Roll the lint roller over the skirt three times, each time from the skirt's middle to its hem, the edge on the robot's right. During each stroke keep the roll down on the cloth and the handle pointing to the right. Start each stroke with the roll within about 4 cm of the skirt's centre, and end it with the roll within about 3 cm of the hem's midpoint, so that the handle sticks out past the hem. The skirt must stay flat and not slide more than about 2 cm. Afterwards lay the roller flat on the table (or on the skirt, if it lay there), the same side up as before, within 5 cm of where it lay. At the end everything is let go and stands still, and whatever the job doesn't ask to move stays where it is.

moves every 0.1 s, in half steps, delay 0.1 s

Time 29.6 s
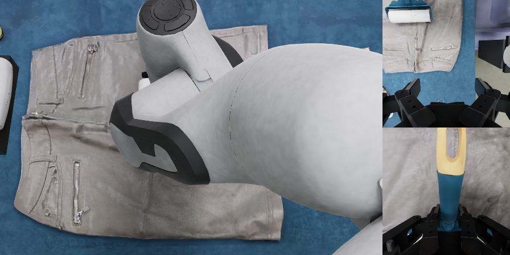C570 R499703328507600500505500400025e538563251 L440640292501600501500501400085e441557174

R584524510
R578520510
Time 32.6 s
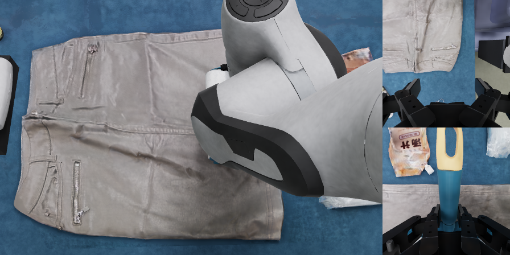C570 R528691327515599501505501400025e551555241 L440640292501600501500501400085e441557174

R402516519498502494490
R402520519498502494490
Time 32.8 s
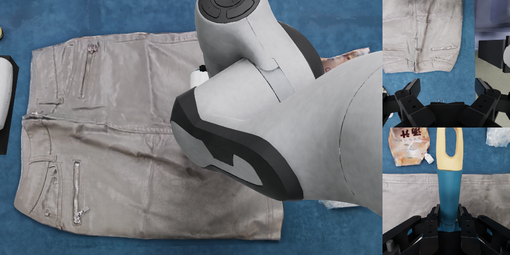C570 R521691327516599501504500400025e549556242 L440640292501600501500501400085e441557174

R400528521498502494490
R400536521
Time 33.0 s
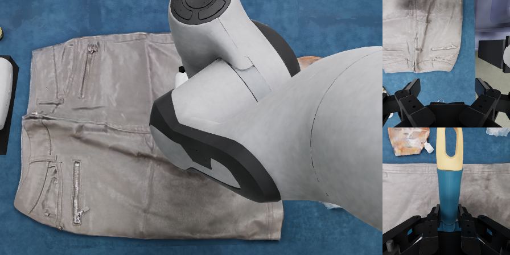C570 R514691327517599501504500400025e546557243 L440640292501600501500501400085e441557174

R400540519
R420564520
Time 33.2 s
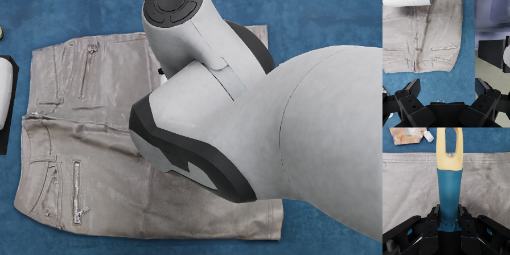C570 R508693327518598501505501400025e543558245 L440640292501600501500501400085e441557174

R436586520
R454596521
